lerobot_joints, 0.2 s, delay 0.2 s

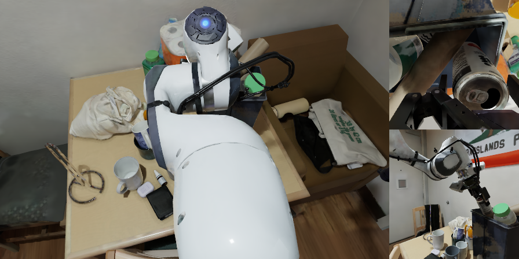R joints -8 4 -5 -109 -6 145 11, 688 -163 395, 51 -18 -84, 35 94 2, 76. Camera 149 0 919, 56 -13 -82, -23 -97 0
{"j1.pos": -7.6, "j2.pos": 3.6, "j3.pos": -5.0, "j4.pos": -108.9, "j5.pos": -6.4, "j6.pos": 145.2, "j7.pos": 11.2, "grip.pos": 86}

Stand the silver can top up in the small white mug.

{"j1.pos": -7.4, "j2.pos": 3.2, "j3.pos": -5.3, "j4.pos": -109.4, "j5.pos": -6.5, "j6.pos": 145.5, "j7.pos": 9.7, "grip.pos": 86}
